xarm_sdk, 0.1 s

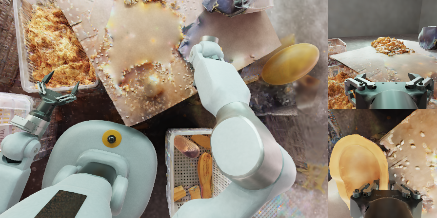R 633 -326 378, 20 -23 -95, -7 97 -25, 22. L 423 212 446, 96 -13 -25, -13 -99 1, 102. Camera 344 -112 1162, 7 -12 -99, 26 -96 14
right.set_servo_cartesian([633.4, -326.5, 378.0, -165.3, 10.3, -173.3])
right.set_gripper_position(182)
left.set_servo_cartesian([422.8, 211.8, 445.9, 177.0, -75.2, -4.8])
left.set_gripper_position(850)

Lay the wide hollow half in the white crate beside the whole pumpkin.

right.set_servo_cartesian([616.8, -336.1, 411.7, -164.9, 11.4, -173.5])
right.set_gripper_position(0)
left.set_servo_cartesian([422.9, 211.7, 445.7, 177.0, -75.2, -4.8])
